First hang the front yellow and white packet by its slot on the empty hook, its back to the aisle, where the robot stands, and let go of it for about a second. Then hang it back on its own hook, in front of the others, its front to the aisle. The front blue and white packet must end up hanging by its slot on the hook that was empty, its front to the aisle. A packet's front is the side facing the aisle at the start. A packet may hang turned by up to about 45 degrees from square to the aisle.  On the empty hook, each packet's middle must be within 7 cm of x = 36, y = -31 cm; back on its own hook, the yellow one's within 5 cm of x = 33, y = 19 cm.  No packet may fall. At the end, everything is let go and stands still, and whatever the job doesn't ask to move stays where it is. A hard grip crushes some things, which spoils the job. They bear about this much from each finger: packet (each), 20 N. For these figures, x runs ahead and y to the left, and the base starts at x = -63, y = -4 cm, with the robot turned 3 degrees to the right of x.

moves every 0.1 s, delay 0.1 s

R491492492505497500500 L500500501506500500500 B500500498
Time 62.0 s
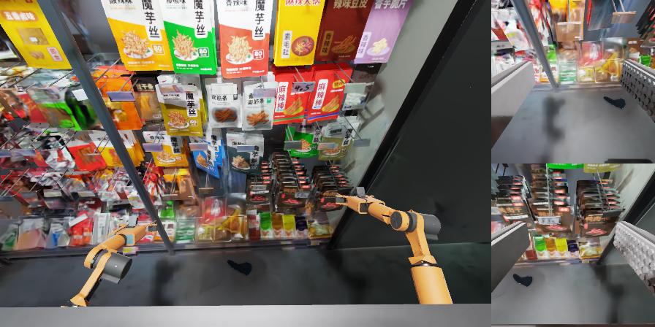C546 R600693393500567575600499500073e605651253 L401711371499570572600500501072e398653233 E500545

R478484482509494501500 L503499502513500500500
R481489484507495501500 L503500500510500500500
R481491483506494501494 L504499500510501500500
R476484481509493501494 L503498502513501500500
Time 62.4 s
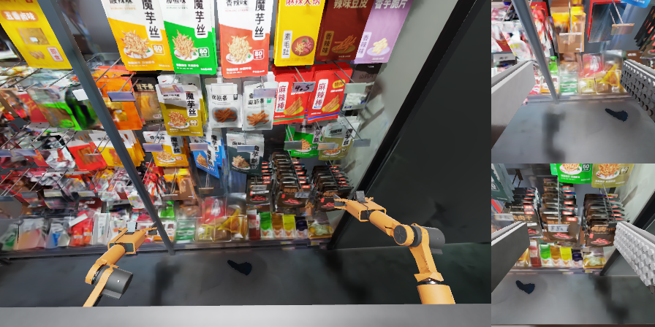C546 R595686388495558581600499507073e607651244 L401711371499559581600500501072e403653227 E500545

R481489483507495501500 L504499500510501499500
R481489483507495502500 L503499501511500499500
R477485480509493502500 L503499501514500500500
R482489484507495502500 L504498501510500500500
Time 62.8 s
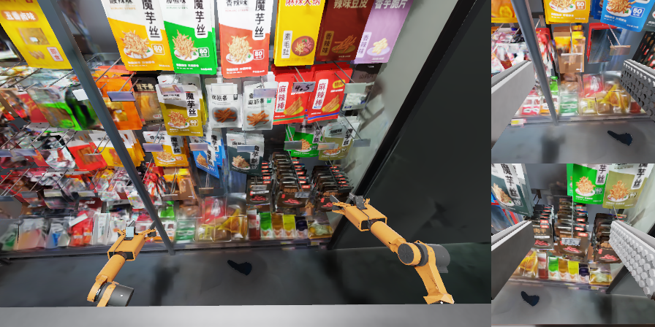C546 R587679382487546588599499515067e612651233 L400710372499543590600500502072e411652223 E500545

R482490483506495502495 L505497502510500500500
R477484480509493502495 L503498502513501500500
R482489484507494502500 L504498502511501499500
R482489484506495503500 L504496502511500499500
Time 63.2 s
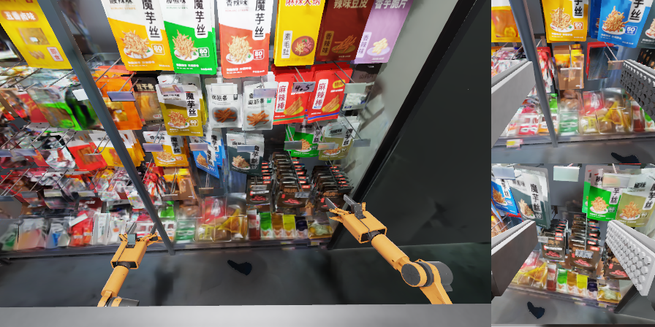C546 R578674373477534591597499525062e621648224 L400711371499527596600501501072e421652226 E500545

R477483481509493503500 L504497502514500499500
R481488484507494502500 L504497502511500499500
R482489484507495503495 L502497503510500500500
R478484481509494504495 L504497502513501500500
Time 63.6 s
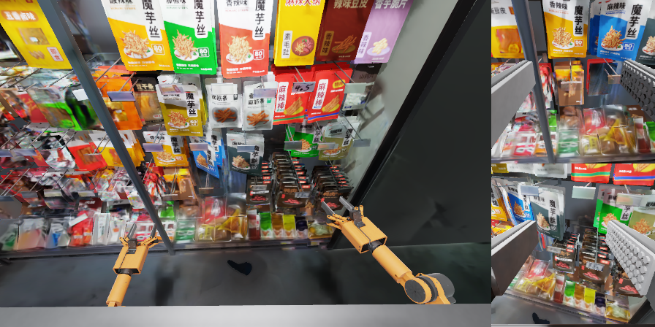C546 R571666367468521593595498533061e631644221 L401710371499510599600501501072e421652233 E500545

R482488484506495503500 L504497503511500499500e486502522
R482488484506494503500 L501496503511500500500e481501530
R477484480508493504500 L502497502513500500500
R483488484506494503500 L502496503511500500500
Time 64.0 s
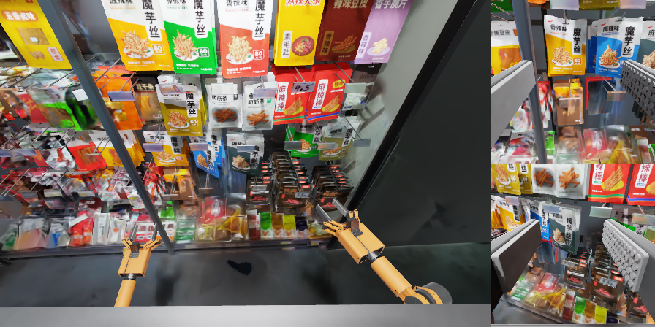C546 R564661361461510591592498540056e638641221 L402710371498495600600500502072e416652244 E500545

R483487485507495504494 L502496502511501499500
R478484481509493505494 L502495504514501500500
R482490484506494504500 L503499502511500501500
R483492485505495503500 L502498501509500500500
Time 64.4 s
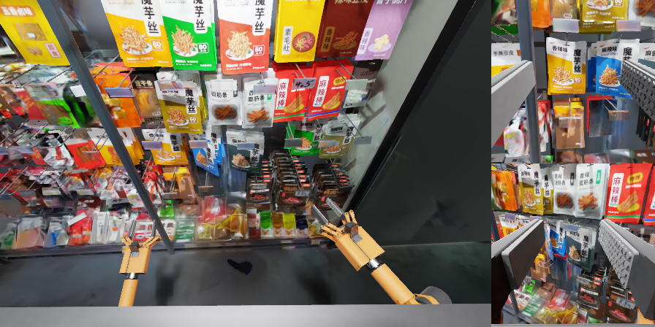C546 R552650354453497588588499547050e640639222 L398705374499478598600500501072e403650266 E500545

R488495490503497503500 L502502500508501500500
R488495490503497503500 L503503501509501500500e491525507
R485491487505495504500 L503501501510500500500e491524509
R490496491503497503500 L502501501507500500500e492521506
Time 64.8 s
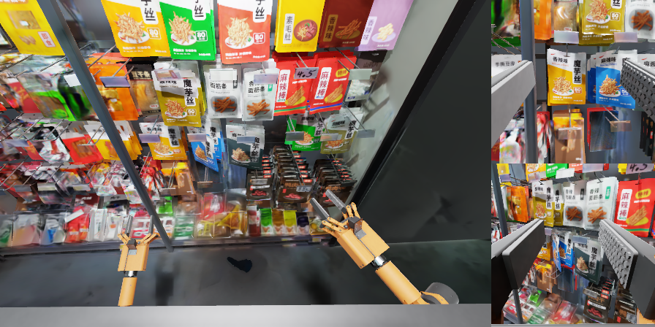C546 R551636348448489585586499552050e646637221 L402695372499467595600500501072e406650266 E500545

R492498493502498502495 L502501501506500500500e493520504
R490495491503497502495 L502501500506500500500
R490497492502497502500 L502502500505501500500
R492498493502497503500 L502500500505501500500
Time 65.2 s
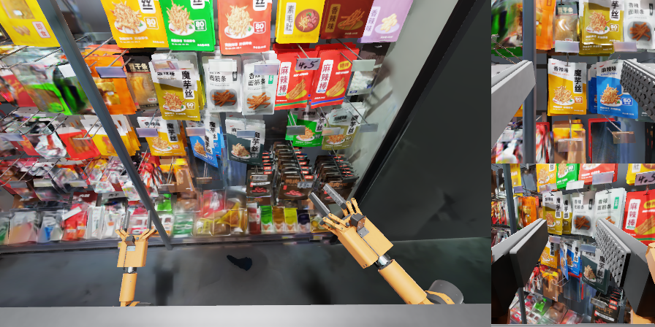C546 R547627343445483582583498555045e647637220 L402689370499459591600500501072e403651266 E500545

R494498494501498502500 L502500500504500500500
R494499495501499501500 L503500501
R495498496501499502500 L503500501502500500500
R495498496501498502500 L503499501503500500500
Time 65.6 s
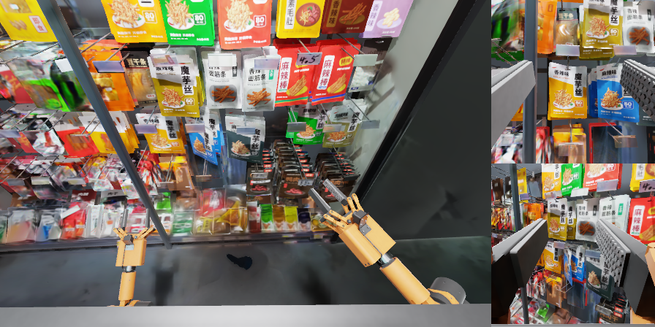C545 R547616344444479580582499557045e649633223 L403680373499455589600500501072e405647269 E500545

R495500496 L502500500
R495500496500499501500 L502500500502501500500
R496500497 L502498500
R497502498 L501496499505500500500
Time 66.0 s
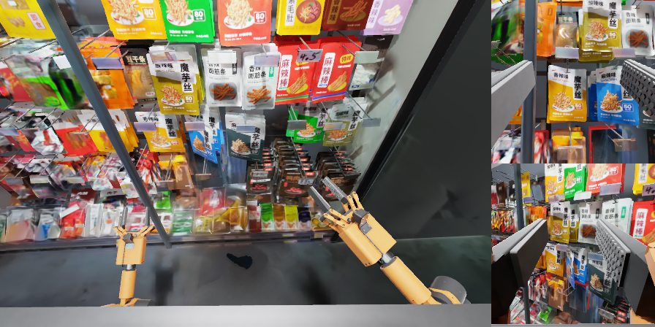C546 R545618341443477579582498558045e649640222 L403683371499453588600500501072e404653268 E500545

R498502499e499519501 L500497500509500500500
R498503499e498525501 L501499499509500500500e500517521
R498503498 L501499501510500500500
R498503499 L501501501506500500500e494512507
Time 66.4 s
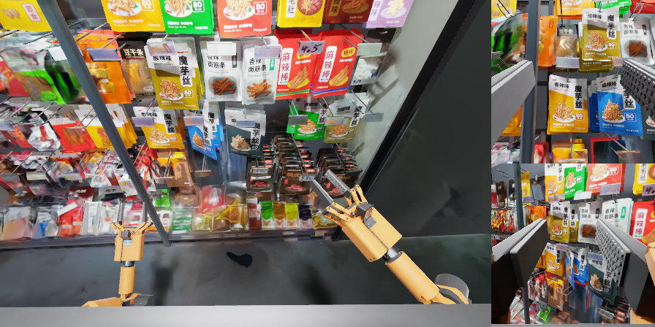C546 R547609344442478579581499559045e651637226 L404673371498444583600501503072e407648272 E500545

R498498498 L500501500503500500500e495503504
R499494498e502496501
R499492499e502494501 Le499496498
R499494499e500495499 Le500496497
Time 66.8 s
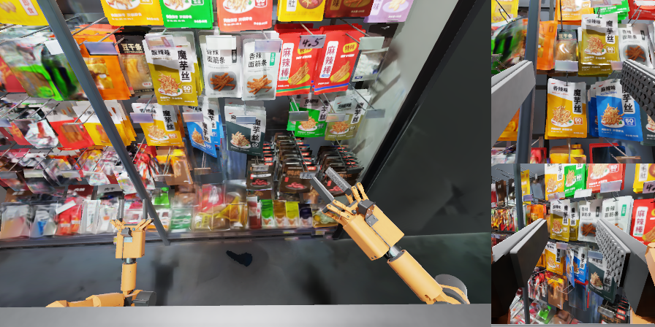C546 R546604342443478579581499558045e649635224 L404668371498442581600500502072e405645274 E500545

R499496499e499495497 Le500496498
R500498499e500494498 Le500496498
Re501494498 Le500496498
Re500494498 Le500496498
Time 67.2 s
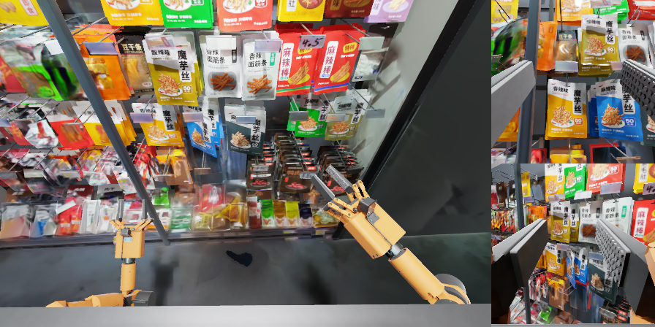C546 R545603342443477579581499559045e649635225 L404667371499441581600501502072e405645274 E500545

Re500494498 Le500496498
Re500494498 Le500496498
Re500494498 Le500496498
Re500494498 Le500496498
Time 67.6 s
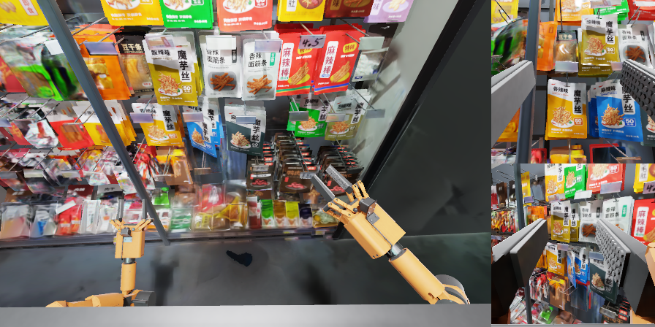C546 R545603342443478579581499559045e649635225 L404667371499441581600500502072e405645274 E500545

Re504499504 B505500504
Re503499504 B510500507
B515500510
B518500510
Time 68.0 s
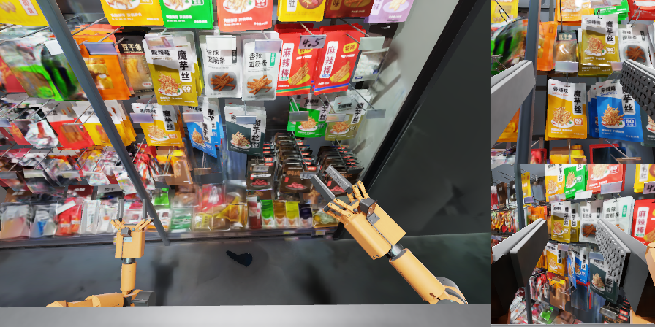C546 R545603343442477578581500559045e650635227 L404667372498441581600500502072e405645274 E500545

B520501512
B520501513
B520501513
B520501513
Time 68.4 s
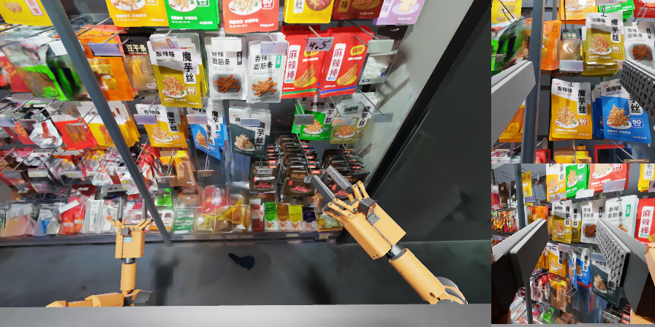C546 R544601345443478579581499559045e648634228 L403666375499441581600500502072e404644277 E500545

B520501512
B520501512
B520501513
B520501513
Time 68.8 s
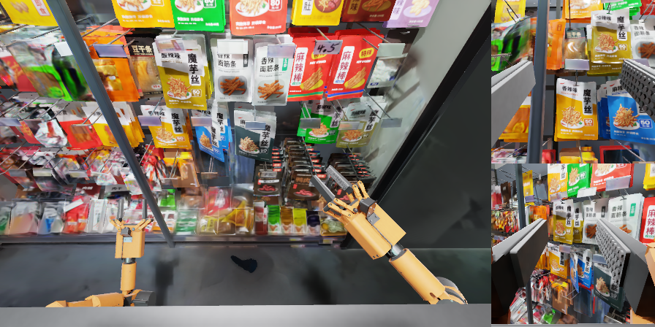C546 R543603343442478578581499559045e648635227 L402668372498441581600500502072e403645275 E500545

B520501513
B520501513
B520501512
B520501512
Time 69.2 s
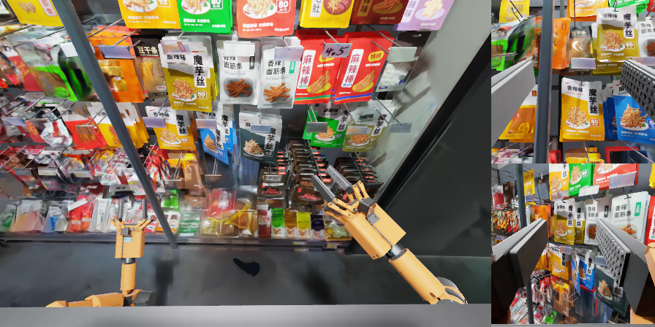C545 R542596344443478579581499559045e646628227 L401661374499441581600500502072e402639276 E500545

B520501512
B520501512
B520501513
B520501513
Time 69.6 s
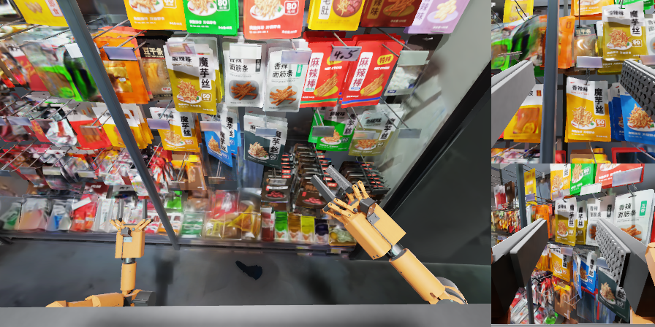C545 R544604345443478579581499558045e648636227 L403669376499441581600500501072e403647278 E500545

B520501513
B520501513
B520501512
B520501512
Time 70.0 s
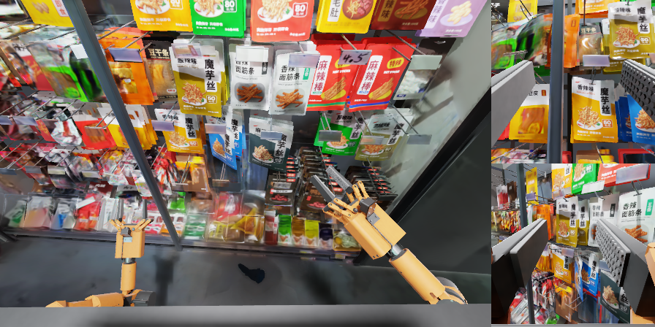C546 R545602343442478578581499559045e650635227 L403667372498441581600500502072e405645275 E500545

B520501513
B520501513
B520501513
B520501512
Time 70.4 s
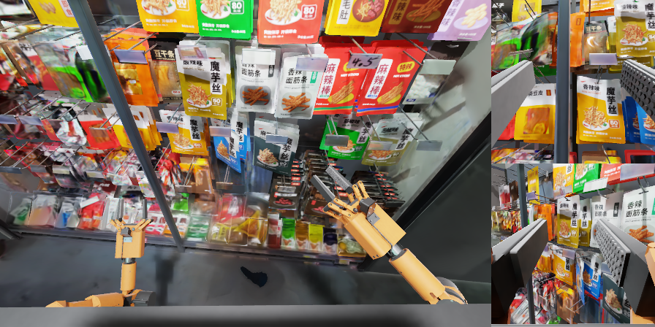C546 R542604339443478579581499558045e645636222 L401668370499441581600500501072e401646273 E500545

B520501512
B520501513
B520501513
B520501513
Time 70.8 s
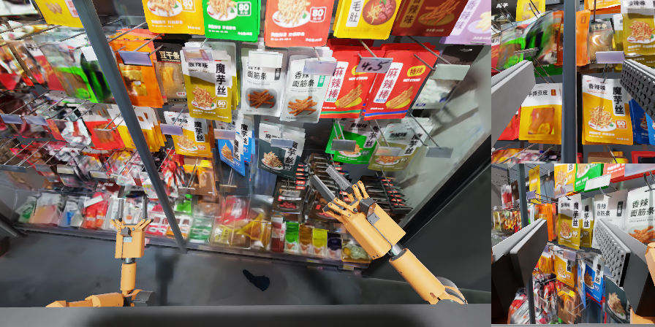C546 R544602341443478579581499559045e648634224 L402666371499441581600500502072e403644273 E500545

B521501513
B521501513
B521501512
B520501512
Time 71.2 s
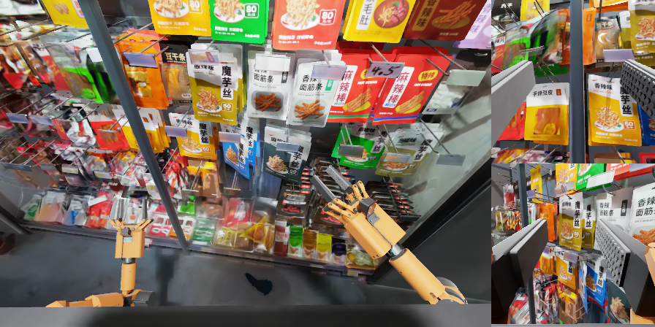C545 R540604340443478579581499558045e643636223 L399668370499441581600500501072e399646273 E500545

B520501512
B520501513
B520501513
B520501513
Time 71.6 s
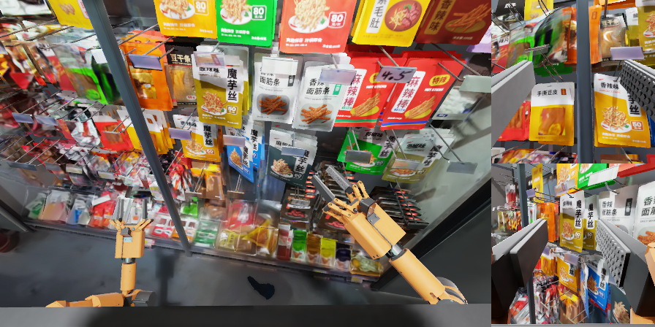C546 R540603347443478579581499559045e644636230 L399668377499441581600500502072e399646280 E500545

B520501513
B520501513
B520501513
B520501512
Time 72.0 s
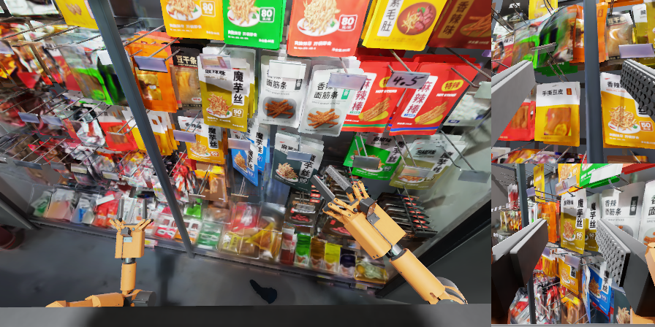C546 R543602344442478579581499559045e647634228 L401667373499441581600500502072e402645276 E500545

B520501512
B520501512
B520501513
B520501513
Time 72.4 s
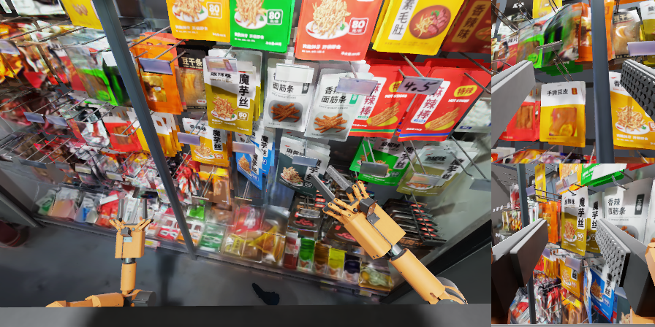C546 R546603342443478579581499558045e650635225 L405667373499441581600500501072e405645275 E500545

B520501513
B520501512
B520501512
B521501513
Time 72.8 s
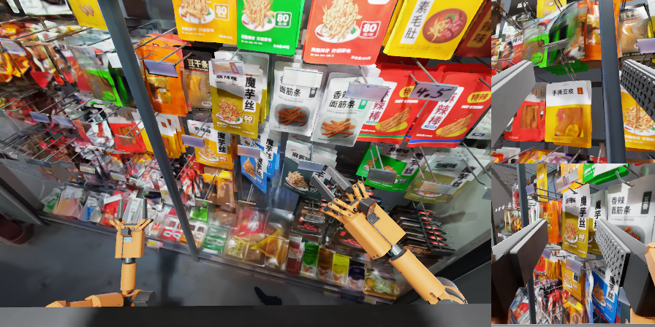C546 R544603342442478579581499559045e649635225 L403668371499441581600500502072e404646273 E500545

B521501513
B521501513
B520500512
B520500512
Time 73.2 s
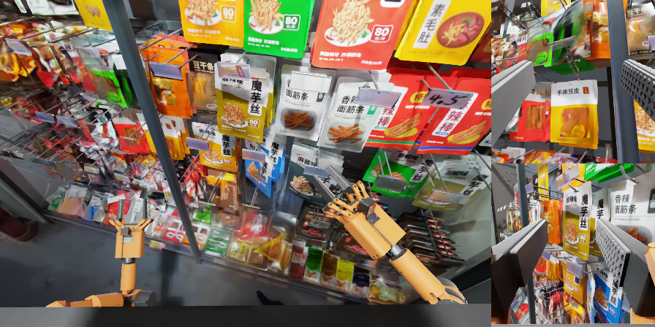C546 R547607344442478579581499559045e652639227 L406672372498441581600500502072e407649275 E500545

B520500513
B520501513
B520501513
B520501512
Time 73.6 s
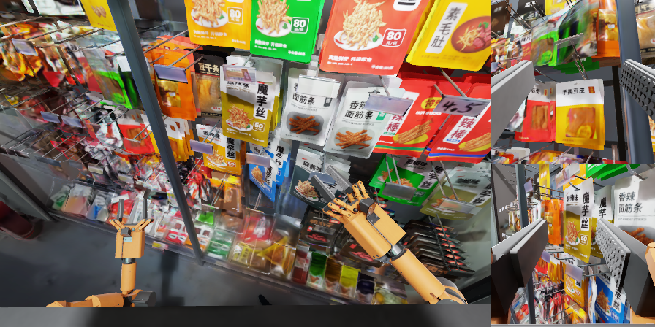C547 R543604340443478579581499558045e646637222 L402669371499441581600500501072e402647273 E500545

B520501512
B520501512
B520501513
B521501513
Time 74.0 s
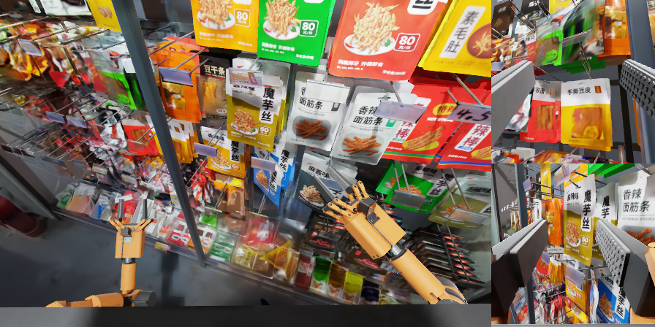C546 R543605345442478579581499559045e648637229 L402670374498441581600500502072e403648277 E500545

B521501513
B521500513
B520500513
B515500509
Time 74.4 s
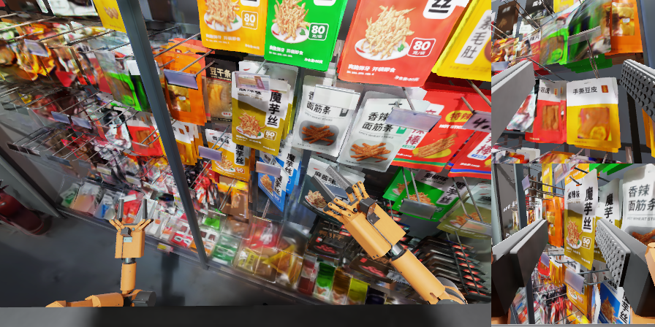C546 R540602340443478579581499558045e644634222 L399667370499441581600500501072e400644273 E500545

B510500505
B506501503
hold
hold
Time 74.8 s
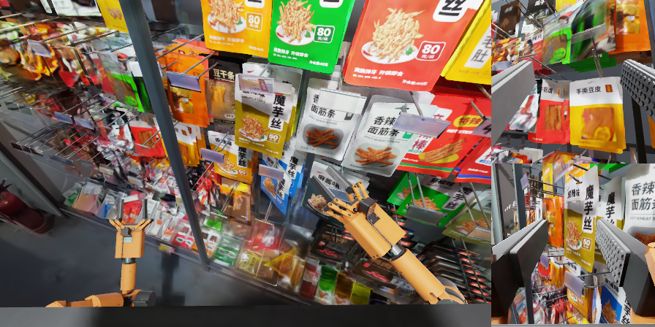C546 R545603344443478579581499558045e649635227 L404668374499441581600500501072e404646277 E500545

hold
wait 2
R496495514500497500500e505500523
R492489527500494500500e508499543
R491486530500493500500
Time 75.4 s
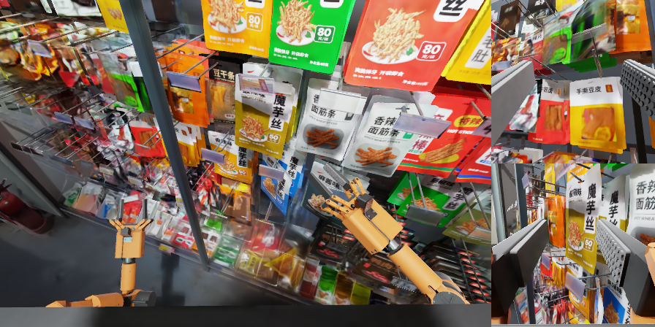C546 R542603348439478576578500562045e650636235 L402670372499441581600500502072e403648275 E500545

R491487529500493499500
R492486531500494499500
R492486529501494499500
R491487528500494499500e522466557
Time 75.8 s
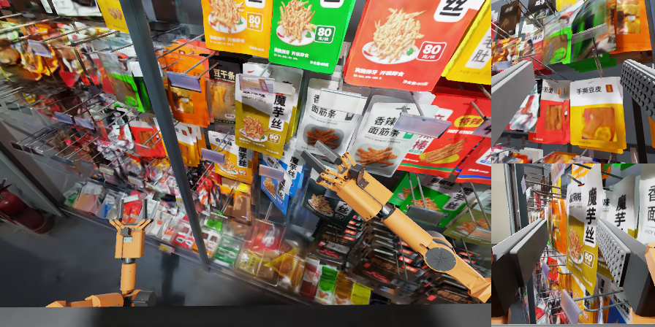C546 R538599359432479571572500569045e654631254 L402670372499441581600500502072e403648275 E500545

R491490529500494499500e518461554
R493484529501494500500
R496490517503497497500
R497492513501497499500e503483519
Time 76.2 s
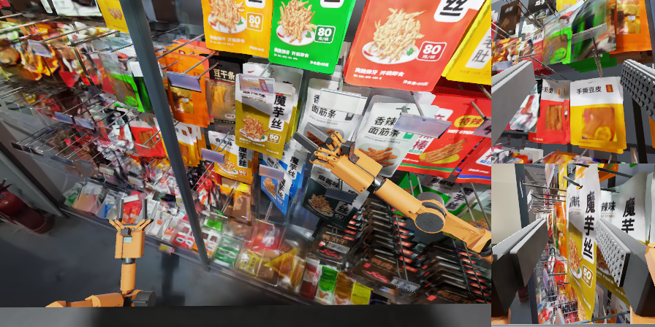C546 R534593370427479565566500575045e661615276 L402670372499441581600500502072e403648275 E500545

R496494514500497500500
R497492515502498498500
R496494511
R497496509501498499500
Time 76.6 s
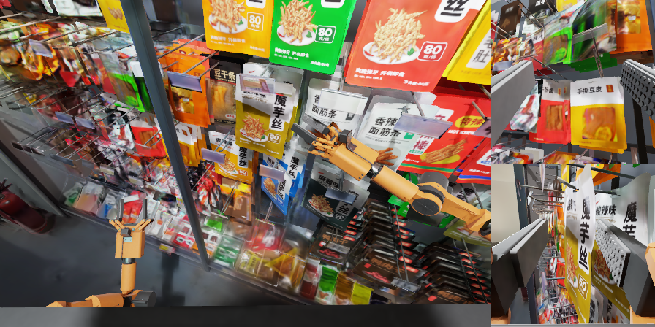C546 R533591376424480562563500578045e662608283 L402670372499441581600500502072e403648275 E500545

R498497507
R499498505
R498497504500499500500
R498499505
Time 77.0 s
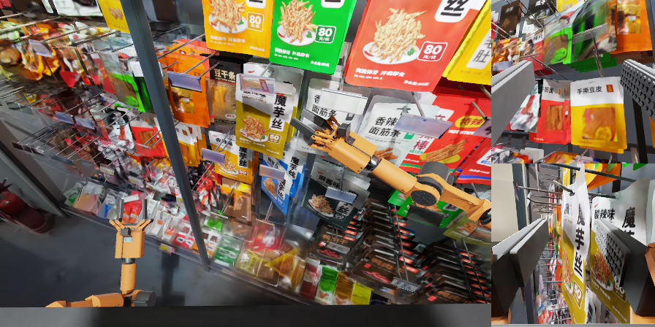C546 R532590379422480560561500579045e662604287 L402670372499441581600500502072e403648275 E500545

R499498505501499500500
R498498504
R499499502
hold
